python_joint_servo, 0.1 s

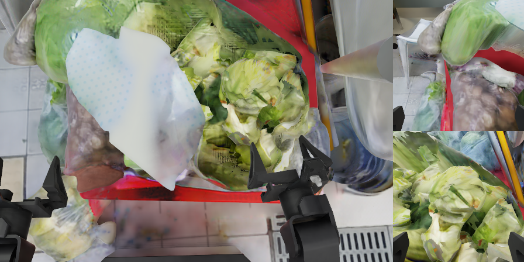R joints -2 9 -4 -108 -18 6 40, 469 -229 308, 94 16 -31, 14 -99 -10, 91. L joints -1 -4 2 112 5 0 -41, 448 225 303, 94 0 -35, 0 -100 1, 99. Camera 376 -71 907, 20 -2 -98, -3 -100 1
right.servo_j([-0.039, 0.157, -0.073, -1.879, -0.317, 0.113, 0.691])
right.gripper.move(0.091)
left.servo_j([-0.018, -0.075, 0.029, 1.958, 0.087, 0.005, -0.724])
left.gripper.move(0.099)

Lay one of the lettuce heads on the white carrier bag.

right.servo_j([-0.124, 0.226, -0.101, -1.726, -0.491, 0.215, 0.674])
right.gripper.move(0.090)
